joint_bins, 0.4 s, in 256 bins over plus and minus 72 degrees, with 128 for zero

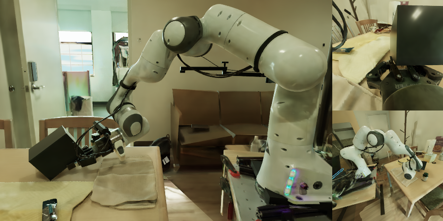R joints -24 60 4 -92 104 122 28, 729 -89 43, 72 61 -33, 65 -76 1, 28. Camera 249 616 434, 15 -96 -22, -99 -16 2

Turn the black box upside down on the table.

133 122 120 120 118 139 136 143
